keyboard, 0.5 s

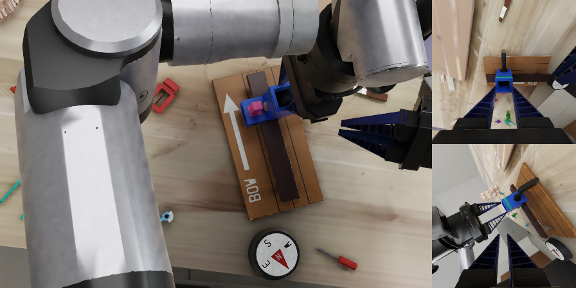R 267 690 141, -94 26 23, 12 87 -48, 18. L 192 724 196, -2 100 -1, 26 0 -96, 37. Camera 847, 12 98 16, 99 -12 0

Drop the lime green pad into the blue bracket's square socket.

R> x1 L> a3 r19 s1
